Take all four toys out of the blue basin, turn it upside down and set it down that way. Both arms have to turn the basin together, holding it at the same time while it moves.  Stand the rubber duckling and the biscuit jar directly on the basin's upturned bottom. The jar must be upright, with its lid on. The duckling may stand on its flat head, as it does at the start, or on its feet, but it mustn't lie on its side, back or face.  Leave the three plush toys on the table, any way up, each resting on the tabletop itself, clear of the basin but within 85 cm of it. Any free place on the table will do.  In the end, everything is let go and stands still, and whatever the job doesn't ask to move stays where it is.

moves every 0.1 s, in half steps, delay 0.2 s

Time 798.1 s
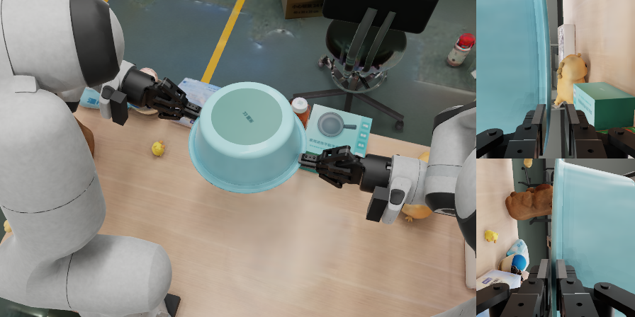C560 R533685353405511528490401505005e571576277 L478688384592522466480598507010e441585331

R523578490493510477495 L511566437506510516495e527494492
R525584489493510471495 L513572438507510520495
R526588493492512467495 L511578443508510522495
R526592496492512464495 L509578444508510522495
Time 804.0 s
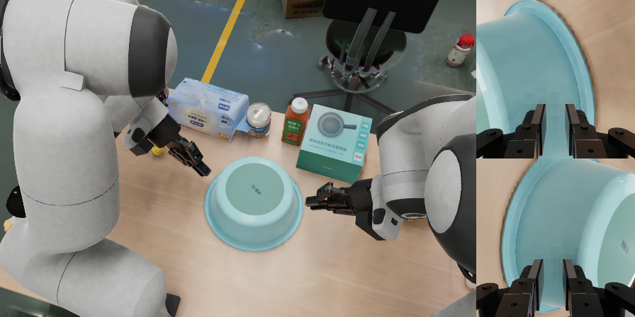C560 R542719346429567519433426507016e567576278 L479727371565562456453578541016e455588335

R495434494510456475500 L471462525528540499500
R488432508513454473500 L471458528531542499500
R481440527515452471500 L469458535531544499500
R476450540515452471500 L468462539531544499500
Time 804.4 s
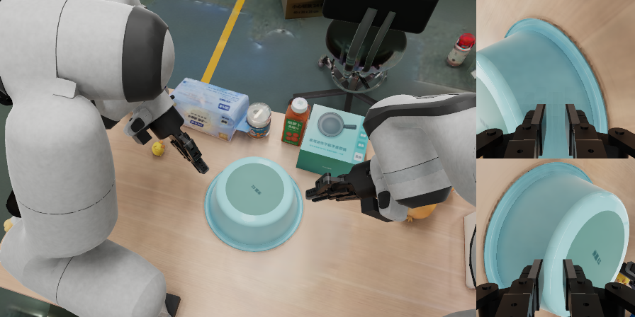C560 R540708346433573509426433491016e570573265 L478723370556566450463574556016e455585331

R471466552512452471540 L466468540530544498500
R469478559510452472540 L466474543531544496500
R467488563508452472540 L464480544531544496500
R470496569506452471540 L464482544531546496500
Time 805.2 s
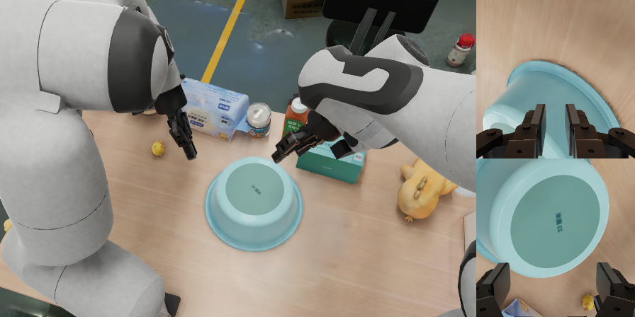C560 R524691362453588496426458447069e566573265 L472714376531577444501559581022e454582325

R484524591504450468500 L461490561534546497507
R488530596504450468500 L463492561534546497500
R493536599504450468500 L463492561533546495500
R499542602504450468500 L465492560533546495500
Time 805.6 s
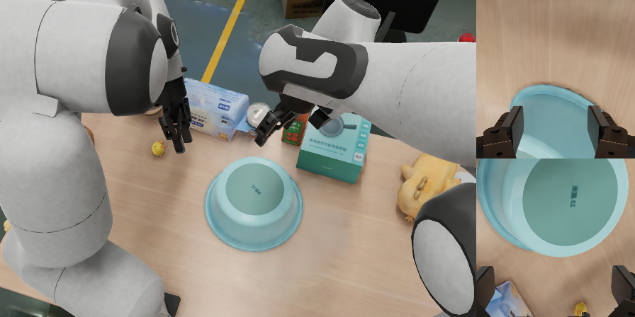C560 R517689373467594491436471429085e560575275 L467712381518582446523550584048e454581324

R503550604505448466500 L464496559533546495500
R509554607506446468500 L464498556533546495500
R513558606505446469500 L464500553534546494500
R516560606504448468500 L463504549534548494500
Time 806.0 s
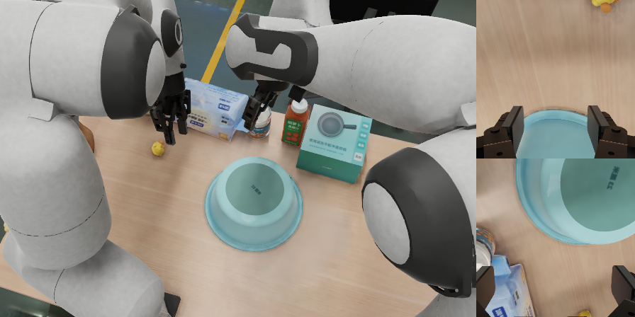C560 R511690386482598491450483415085e553580287 L463712386507588453544540580048e454581322

R520560608504448468500 L463510543534548494500
R522558603504452468500 L464512537532544494500
R526550581502462475500 L471510528526532493500
R528546571500466476500 L471512525524532495500
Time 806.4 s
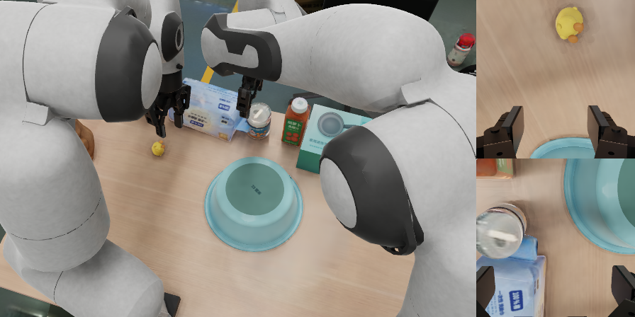C560 R507695399496600494469493405085e546586297 L458713392497593463564530571048e453580321

R533542562500468479500 L471512525524532495500
R536536556498470480500 L471512525524530495500
R540532542498478483500 L473514524524528495500
R545528530495484486500 L473512524523528493500
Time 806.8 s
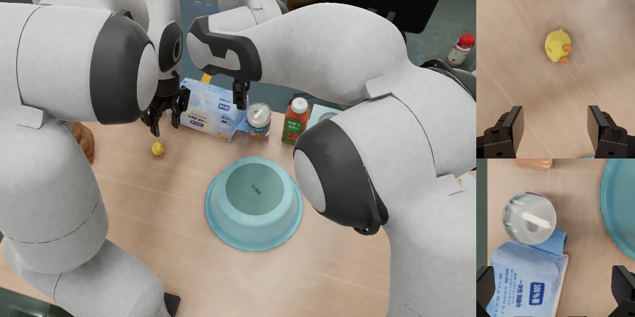C560 R504699409505600498483499401085e541593305 L454716394492596472577524559048e453579320

R547526520495488488500 L472510522523526493500
R547524514495490488500 L473508521522522494500
R549522513495492488500 L470504521522520494500
R549524513495492488500 L472504522520520493500
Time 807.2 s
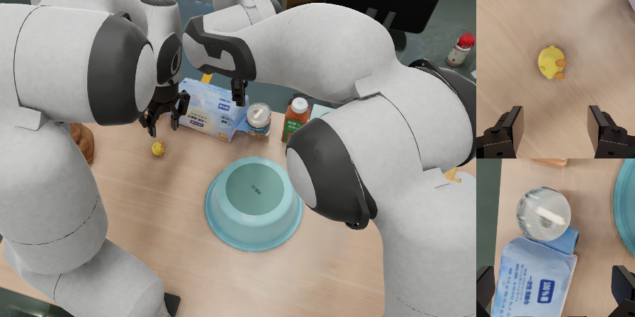C560 R503699411506600499486500401085e540595307 L453718395490597478584520550048e452579319

R543522513495494491500 L472504522520520493500
R532518512498496494500 L475500520517514495500
R518510508 L478496517514506495500
R505502503 L483492517513502497500
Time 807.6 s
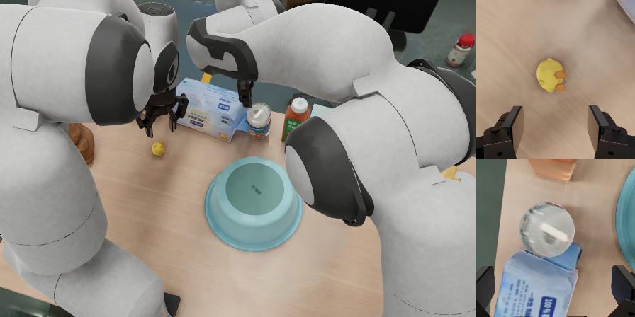C560 R508702412511599497489499401085e540596308 L451721396489598484589517542048e452579319

R496494498 L485490519512500495500
R495492497 L485488519512500495500
R495494494 L485490519512500495500
R495496494 L485490513510500496500
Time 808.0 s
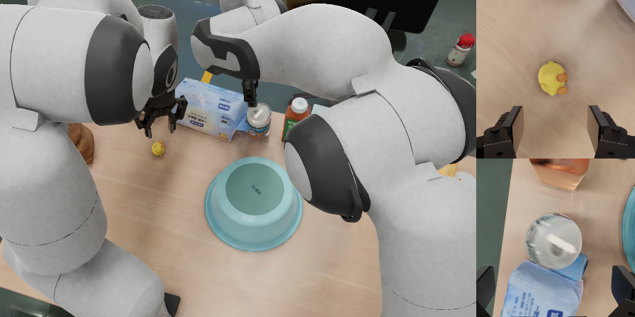C560 R510703413512599497490498401085e540597309 L450721396489598485590517540048e451579319

R496498493 L490494506507500496500
R498498494 L496496501
R500498494
R502498496 L503502500
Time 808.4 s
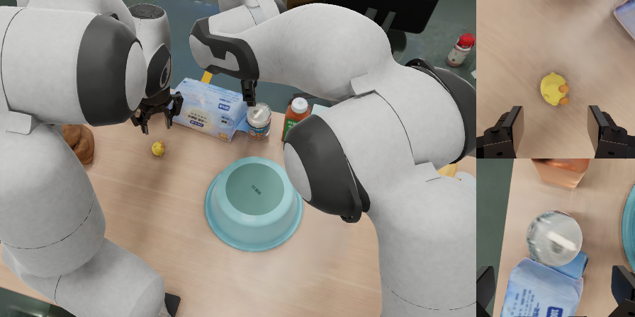C560 R509703413512599497490499401085e539597309 L448720398490599490590513541048e450578318

R502498496 L504502502
R502498496 L504504502
R502498496 L504504502
R502498496 L504504502
R502498496 L503504503
R502500496 L503502503
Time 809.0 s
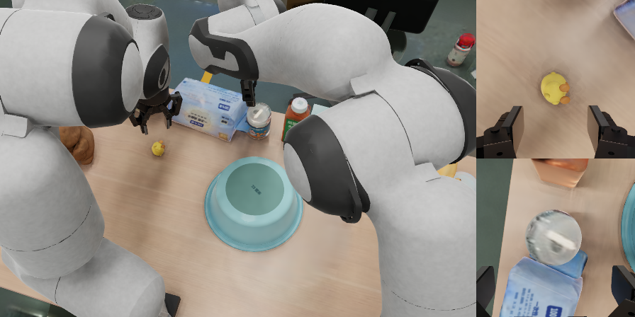C560 R509702413512599497490498400085e539597309 L448719397491599490591512540048e449578317

R502502496
R502502496
R502502496
hold
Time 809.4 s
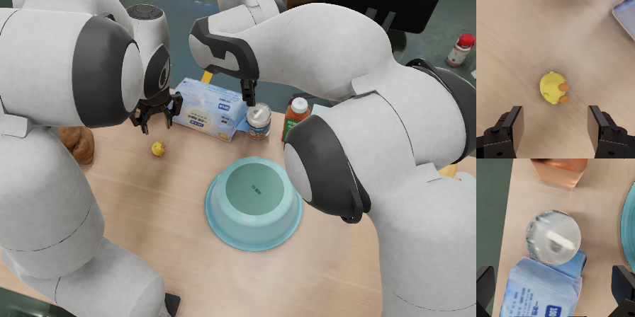C560 R509702413512599497490498401085e540597309 L448719397491599490591512540048e449578317

hold
hold
hold
L500502503
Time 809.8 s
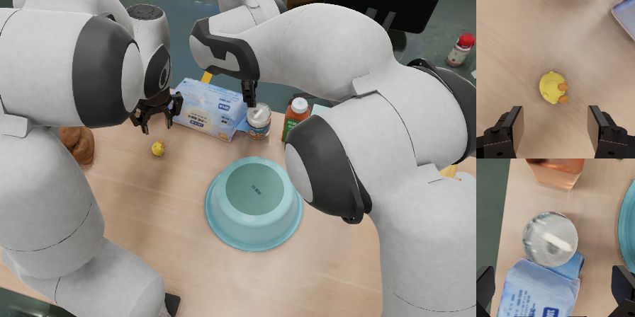C560 R509702412512599497490498401085e540597308 L449719397491599490591512540048e450578317

L498502501
R504526505501502502500 L493530501498496501500
R508550503503504503500 L489556499498492501500
R514576504503506503500 L486580496498492501500
R518592505503508503500 L485596495500492500500
R517600507500506503500 L486600493
R512600511 L488596492
